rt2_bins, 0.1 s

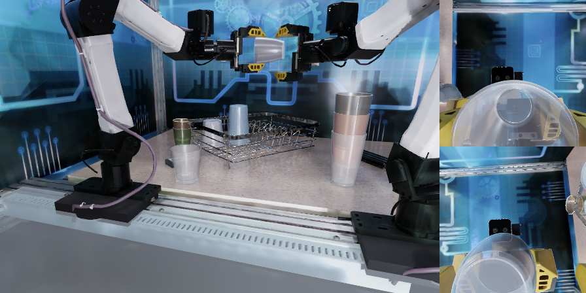R 336 -22 336, 50 86 -4, -4 -2 -100, 92. L 338 27 348, 44 -90 0, 0 0 100, 71. Camera -508 -101 294, 92 28 -27, 29 -96 0

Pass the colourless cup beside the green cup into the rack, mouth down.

0 128 128 129 129 127 128 0 128 128 128 128 128 128 172
